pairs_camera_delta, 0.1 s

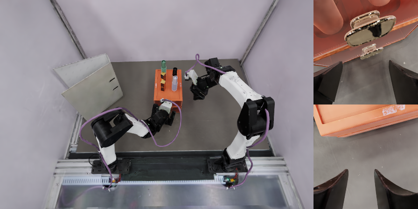R 218 -56 925, -53 28 80, 30 -82 48, 44. L 52 55 997, 35 -48 80, 92 34 -20, 80. Camera 924, -4 -51 -86

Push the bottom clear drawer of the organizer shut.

R: rotation rx=+0.0 ry=+0.1 rz=+0.0 grip=+1 | L: position x=+7 y=+21 z=-19 rotation rx=+0.9 ry=+1.8 rz=-0.8 grip=+1
